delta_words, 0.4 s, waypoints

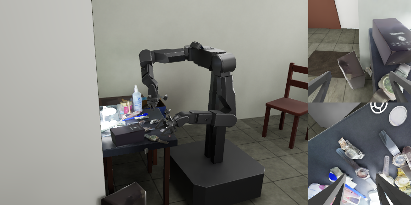R -5 710 1825, 1 100 2, -27 2 -96, 51. L 34 735 1510, -86 39 -32, -34 2 94, 99. Camera 832, 0 34 94, 100 0 0

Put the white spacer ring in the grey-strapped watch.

R right 101 down 53 near 68 tipnear 1 ccw 15 open 2 L right 0 close 1
